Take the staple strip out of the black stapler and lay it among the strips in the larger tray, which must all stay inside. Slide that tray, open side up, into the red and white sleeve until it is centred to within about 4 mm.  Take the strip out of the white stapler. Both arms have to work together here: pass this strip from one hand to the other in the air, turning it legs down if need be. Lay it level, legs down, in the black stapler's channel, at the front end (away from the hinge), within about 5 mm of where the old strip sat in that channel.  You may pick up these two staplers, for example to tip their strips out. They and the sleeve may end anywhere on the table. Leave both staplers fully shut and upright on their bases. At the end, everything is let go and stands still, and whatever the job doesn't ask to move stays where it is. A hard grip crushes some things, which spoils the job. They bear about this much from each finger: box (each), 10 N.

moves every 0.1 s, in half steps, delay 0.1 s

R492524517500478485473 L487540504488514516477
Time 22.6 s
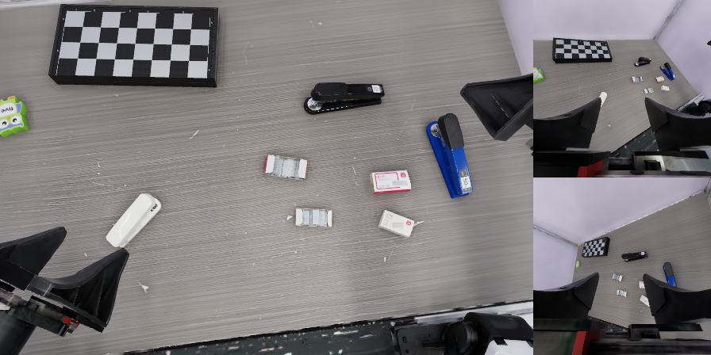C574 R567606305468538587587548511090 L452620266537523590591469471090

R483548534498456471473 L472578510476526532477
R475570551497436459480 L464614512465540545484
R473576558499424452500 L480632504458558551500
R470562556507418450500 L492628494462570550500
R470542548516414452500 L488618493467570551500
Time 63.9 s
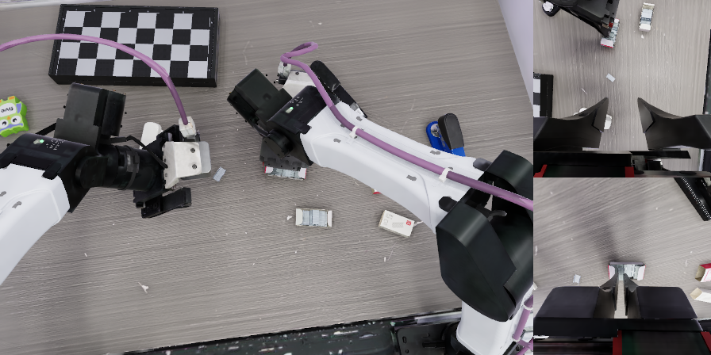C574 R511680308505595532599499486011 L473664292570571509514500401061

R505514496
R503506497
R501502498
hold
hold
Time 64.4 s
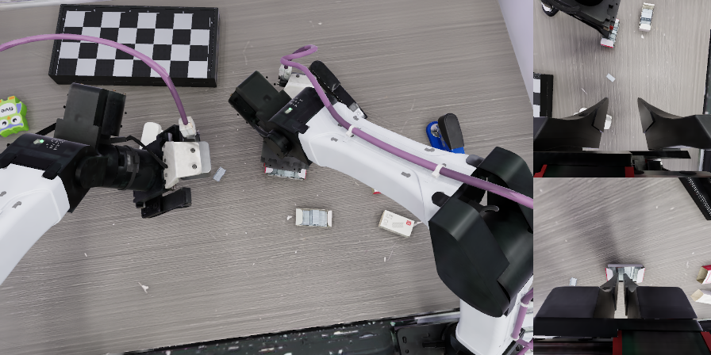C574 R511682308506595531599498486011 L473664292570571509514500401061

R499500498499500498506
R499500498499500498506
R500500500499500498505
R500498500
hold
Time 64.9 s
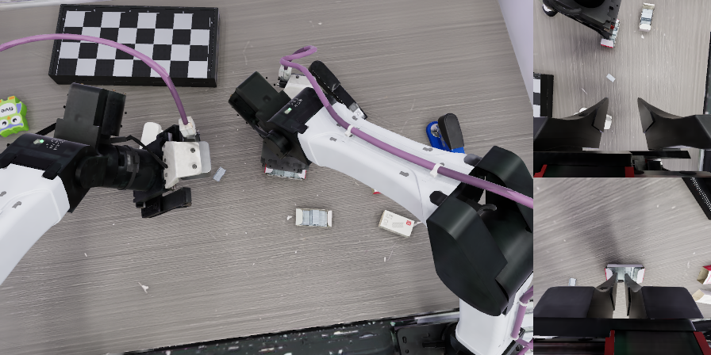C574 R511682308506595530599498486016 L473664292570571509514500401061

R500496500
R500476500
R500456500
R499438502
R499424504
R529432500510474507540 L537510527500514485500
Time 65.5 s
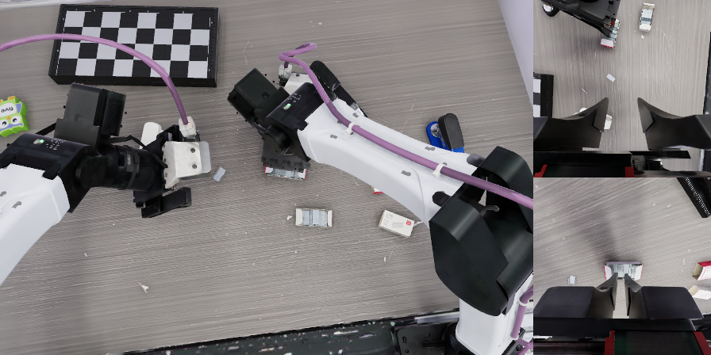C574 R512680307508596529599496486016 L473664292570571509514500401061

R561442495516448514540 L573522554501526473500
R587448492521426521536 L609530577499538459500
R587452505527412528511 L627532589500546450500
R571458517532404531507 L618522571503542451500
R562468514533396530500 L606512553506536455500
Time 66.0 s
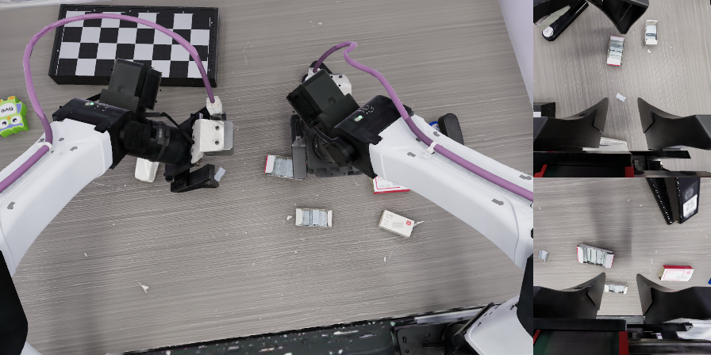C574 R529674303494595531599501515064 L487672304579561497499497400061

R561472510533392530500 L579508521503524466500
R562470507536390531500 L562506505502516477500
R566470506536388531500 L542504501500510484500
R565470500536386531500 L532504501501506487500
R564474492535384530500 L521506502497504488500
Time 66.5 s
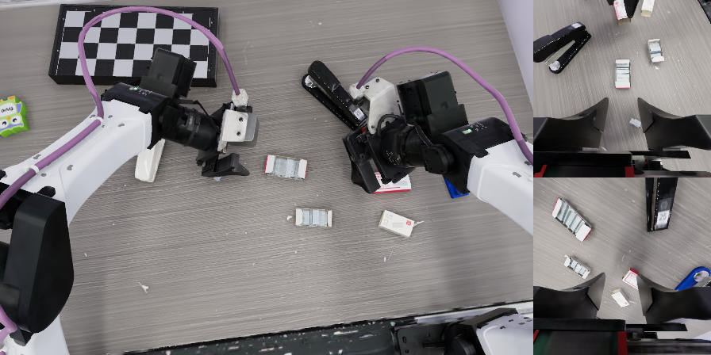C574 R549673304464588530577510564064 L499675308585551489486501401061

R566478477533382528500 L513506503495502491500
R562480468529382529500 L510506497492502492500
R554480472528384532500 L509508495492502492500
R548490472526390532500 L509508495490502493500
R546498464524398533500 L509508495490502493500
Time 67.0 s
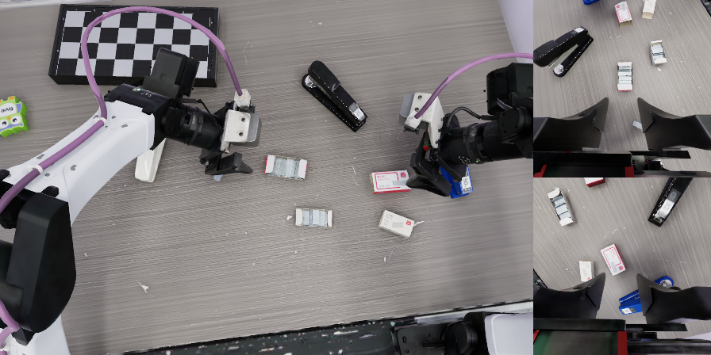C574 R568673303442580512527506596064 L500675309586550489486503401061

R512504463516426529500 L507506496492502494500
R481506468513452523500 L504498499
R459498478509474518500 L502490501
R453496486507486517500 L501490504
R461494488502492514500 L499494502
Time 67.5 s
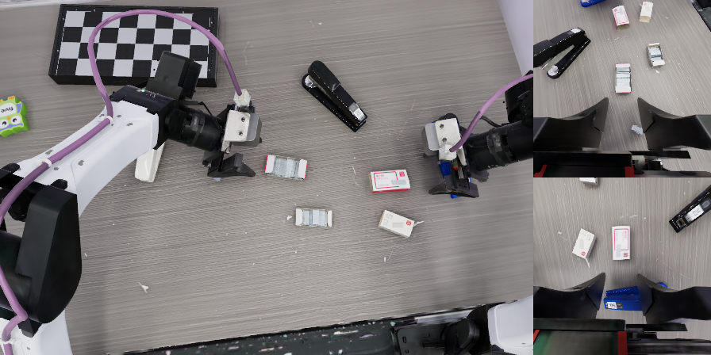C574 R574677301435575495492499600064 L501676308587547487485500401061

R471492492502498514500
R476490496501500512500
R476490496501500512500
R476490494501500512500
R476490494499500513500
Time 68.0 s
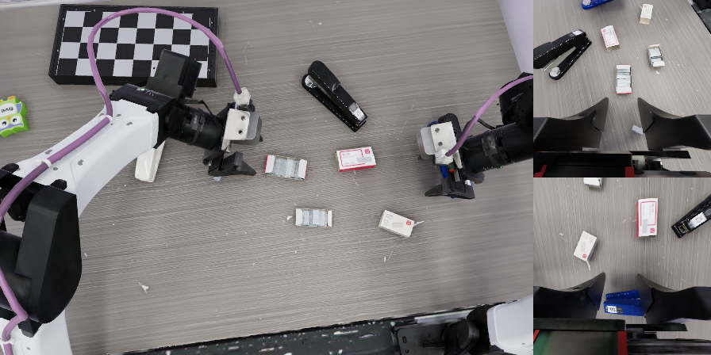C574 R573677300434575494490499599064 L501675308587547487485500401061

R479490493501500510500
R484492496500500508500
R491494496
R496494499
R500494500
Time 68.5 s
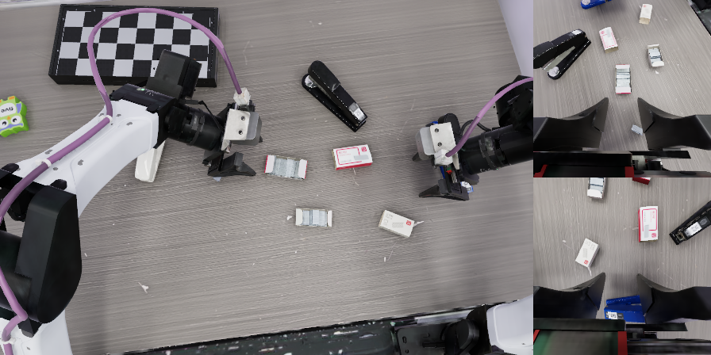C574 R570676299430571494490498599064 L501676308587547486485500401061

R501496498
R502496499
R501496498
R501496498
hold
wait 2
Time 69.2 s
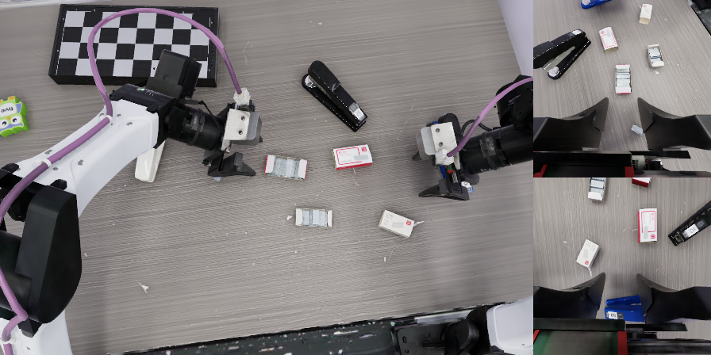C574 R570676299430571494490498599064 L501676308587547486485500401061

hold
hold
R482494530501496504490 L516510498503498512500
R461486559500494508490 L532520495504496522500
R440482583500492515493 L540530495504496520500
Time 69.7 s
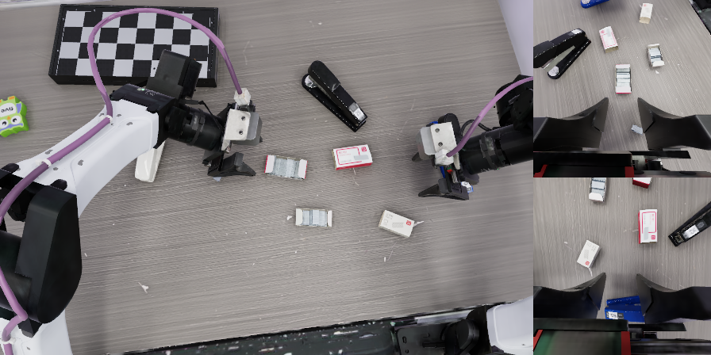C574 R569675300430571494488497599059 L502676308587548487485500401061

R430486592497494518500 L545534496504498513500
R438506559492500515500 L533534505502496508500
R446518530489504512500 L524540510502494506500
R453530509490506507500 L517542508497494505500
R455540509495508505500 L515544502497494505500
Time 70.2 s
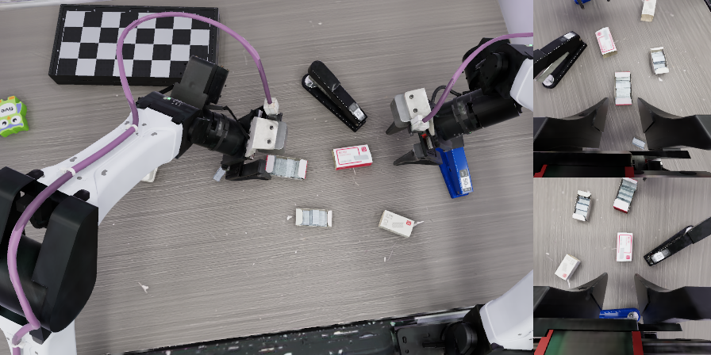C574 R557673312426567489481495598055 L508678307584553487484502401061

R456550506495508505500 L512538499495496505500
R457554504495508504500 L506532498497496505500
R464544512497508503500 L501532498495496505500
R468542513499508502500 L501532496495498505500
R476536511497508505500 L501532496495498505500
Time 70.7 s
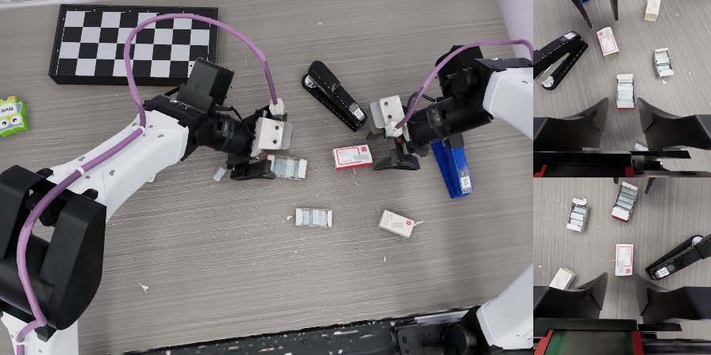C574 R550678311426566489482496598055 L510679308584553489485502401061

R481534507497506505500 L500532494495498504500
R486526510497506505500 L500528494495498504500
R490524509497506503500 L499520496
R491522507495506504500 L499510498
R495520504495504504500
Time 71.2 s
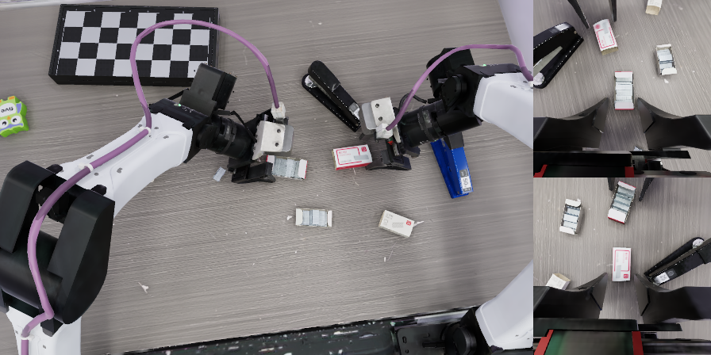C574 R548680312426566491483494598055 L510683307583555488486500401061

R494520502495504504500
R494520502495504504500
R496518501495504504500
R496510501
R499502502
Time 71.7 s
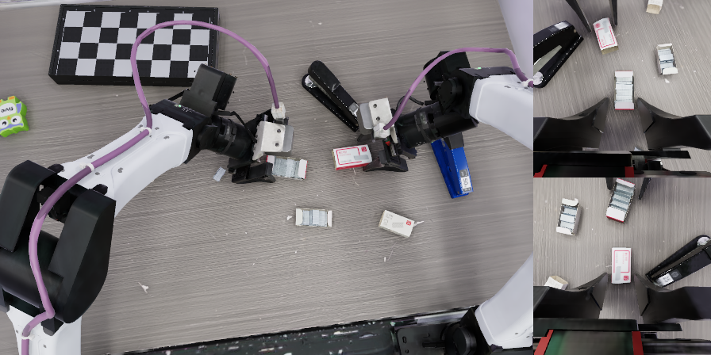C574 R547682312425565490484497599055 L510684307583555488486500401061

hold
hold
hold
hold
R502500499499500498482 L499498498500500500472
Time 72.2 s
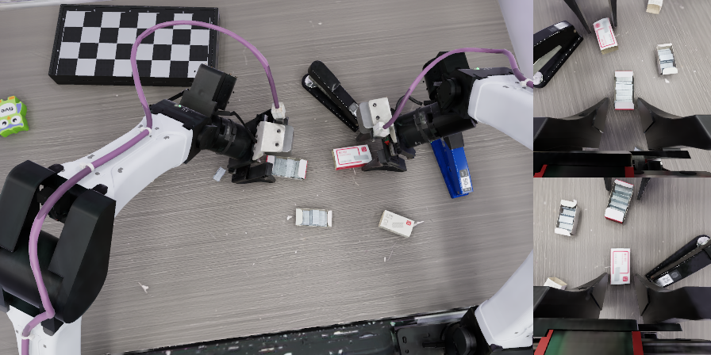C574 R547683312424564491485497599055 L510684307583555488486500401061

R502500499499500498482 L499498498500500500472
R502500499499500498487 L500498500500500500479
hold
hold
hold
L500496500502500499507
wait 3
R500490500 L500488500
R500478500 L500478500
R500470500 L500468500
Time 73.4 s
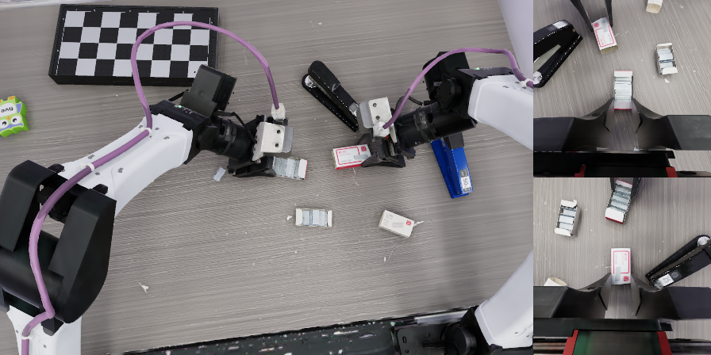C574 R547683312424564490485497599039 L510684307583555488486499401036

R500460500 L499460498
R476450490 L476456482500494500500
R453442480508500500500 L455452467502488501500
R448444477511500501500 L453454467502486501500
R439454467509500502500 L449454475508484500500
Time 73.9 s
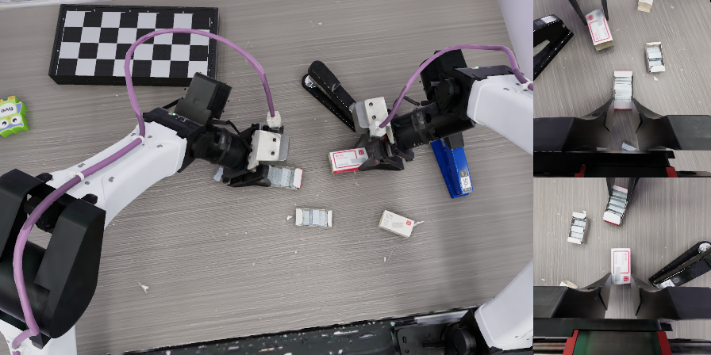C574 R543678308424564488484500599039 L506683300582556487487495401036

R439466469506504500500 L442460487512480497500
R437472470506504500500 L434472479508478500500
R431472468507504502500 L431472476508478500500
R430474472509506502500 L434468479510478499500
R433480477511508501500 L436468481510478499500
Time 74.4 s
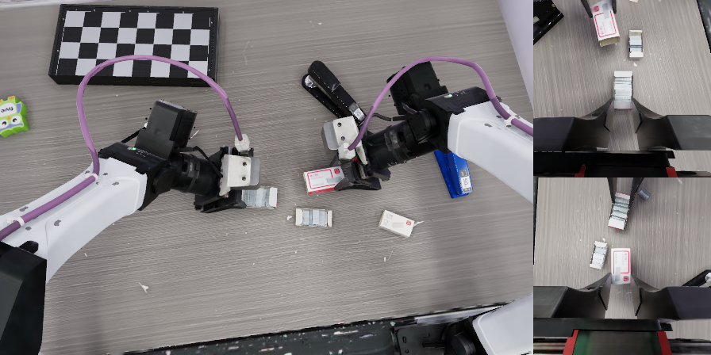C574 R531673297425564485482502598039 L495680290581558495498495400036

R431484476511508501500 L434472479510478499500
R428486479511510503500 L433474477510478499500
R428486481512510505500 L435480475509478502500
R424484482512510505500 L434484471509478502500
R422482482514510506500 L432486471507478502500
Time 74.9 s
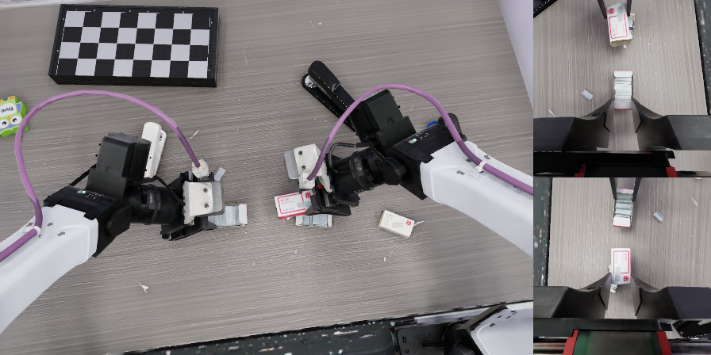C574 R518673287426565484482504598039 L482677281580559506510496401036

R423480484514510506500 L434490471507480502500
R423482484514510506500 L431494470505480503500
R421484485512512507500 L429500462503480503500
R424486488513512509500 L430504457501482504500
R423498486513512509500 L429506454504484505500
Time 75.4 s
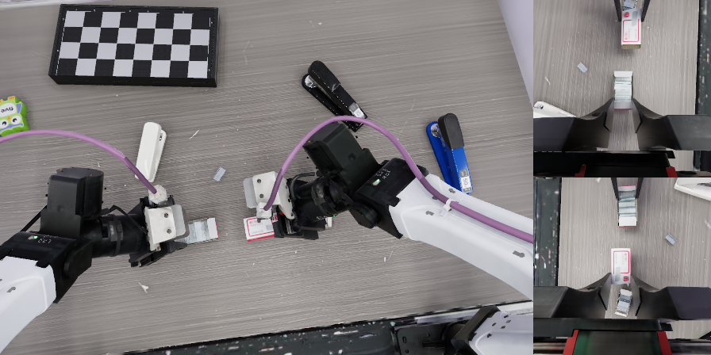C574 R504673277427566484482503598039 L469677273578560519525498403036

R421508485513512509500 L431506453504484505500
R421516487511510509500 L432508451502486506500
R431526490510510507500 L453508459501490504500
R442526500510510507500 L477510469
R450520508511510509500 L493510477
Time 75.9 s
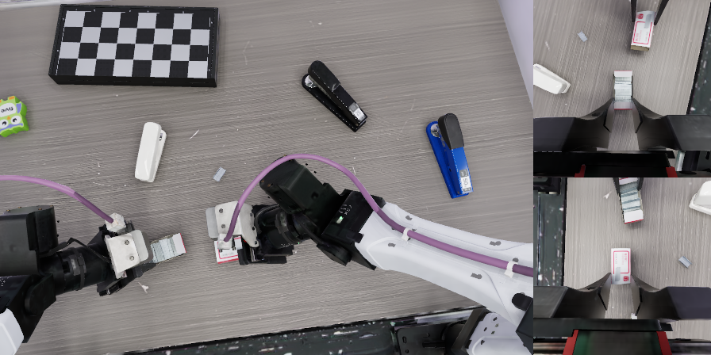C574 R493678269427567485482503598039 L456678266573562530537501407036

R458510514512510511500 L498506486498500499500
R469508517512508511500 L507506494
R476508519511508509500 L512506499
R481510520511506509500 L515506502
R483506519511504509500 L510502507
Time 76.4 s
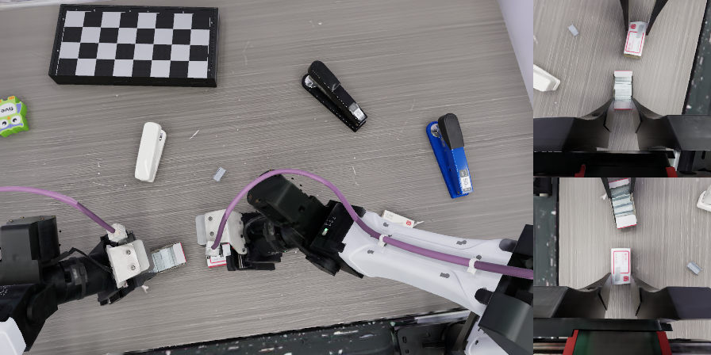C574 R489682268427567488485502599039 L457680262573562528537499407036

R484500517511504509500 L510500512
R486498516508504508500 L510502514
R486498516508504506500 L514504513
R488498516508502506500 L512506511
R488498516508502506500 L506502513
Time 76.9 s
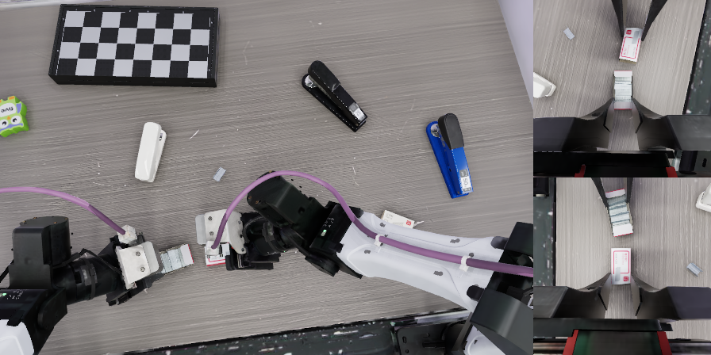C574 R488683268426566488486501599039 L459681262573562527536499407036

R489498513508502506500 L501500512
R491498511507502504500 L499500511
R496498507505502503500 L500500508
R497498503 L500500508
L500502506
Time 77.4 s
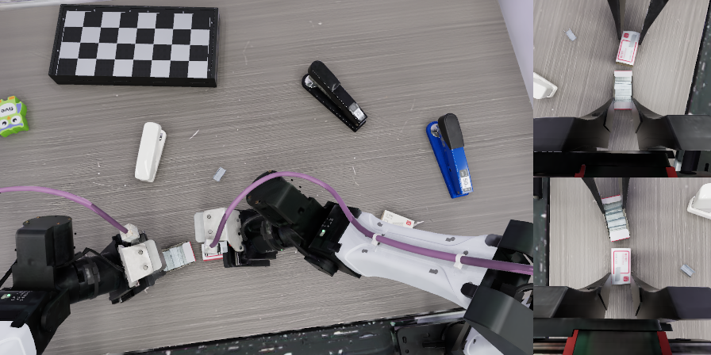C574 R487683270424564492487498599039 L460682263573562529537500407036

L500500506
L499500504
L499498504
hold
hold
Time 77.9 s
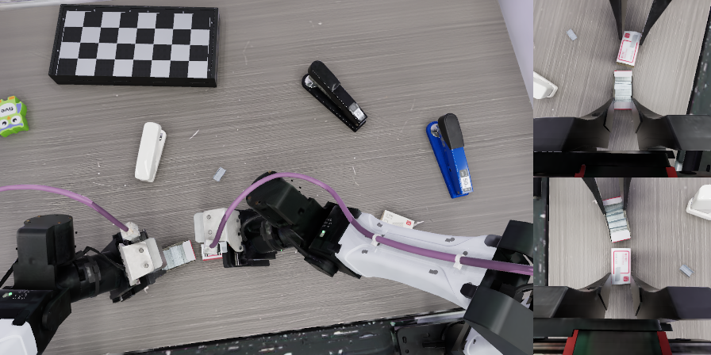C574 R487683270424564492487497599039 L460682264573562529538500407036

hold
R502502499 L505502505
R500504500 L510504507
R500504500 L515506508501502498500
L517506508
R502504499 L512504507
